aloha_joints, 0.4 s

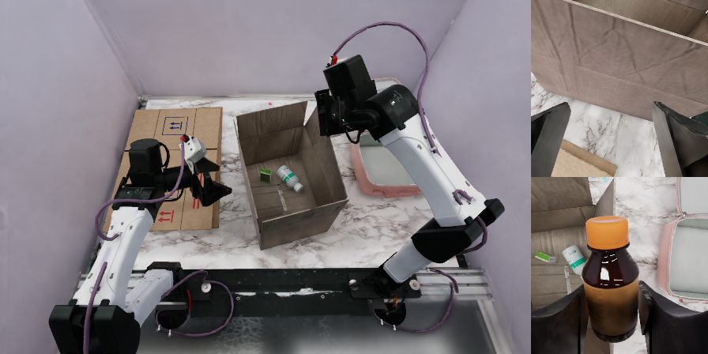R joints 36 95 115 -67 25 15, 348 -133 320, 73 2 -68, 13 -99 11, 45. L joints -2 56 44 -19 61 18, 245 157 220, 38 -88 -27, -88 -44 18, 87. Camera -114 44 854, 49 -1 -87, -1 -100 0
[-0.033, 0.981, 0.771, -0.340, 1.066, 0.309, 0.99, 0.624, 1.652, 2.003, -1.174, 0.429, 0.253, 0.50]

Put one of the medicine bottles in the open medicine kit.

[-0.033, 0.981, 0.771, -0.340, 1.066, 0.309, 1.00, 0.445, 1.486, 1.838, -1.133, 0.280, 0.112, 0.00]
